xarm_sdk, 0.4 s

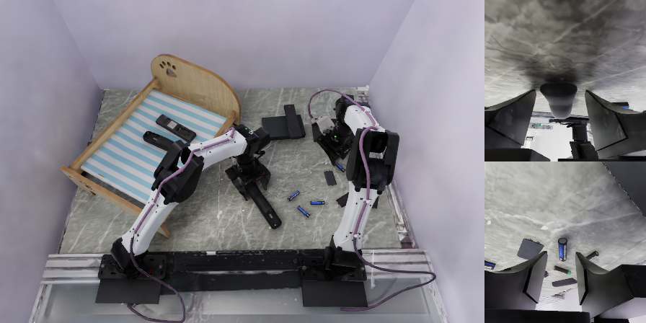R 384 -375 36, 2 1 -100, 63 -78 1, 41. L 260 -69 14, -20 -13 -97, 52 -85 1, 73. Camera -168 -15 958, 50 -1 -86, 1 -100 2
right.set_servo_cartesian([384.1, -375.1, 36.1, 179.7, -1.1, 38.7])
right.set_gripper_position(406)
left.set_servo_cartesian([259.6, -69.4, 13.7, 179.6, 13.6, 31.2])
left.set_gripper_position(714)

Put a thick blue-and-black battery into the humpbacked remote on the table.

right.set_servo_cartesian([384.1, -375.3, 36.2, 179.7, -1.1, 38.7])
right.set_gripper_position(398)
left.set_servo_cartesian([259.5, -69.2, 15.6, 179.8, 13.8, 31.2])
left.set_gripper_position(710)
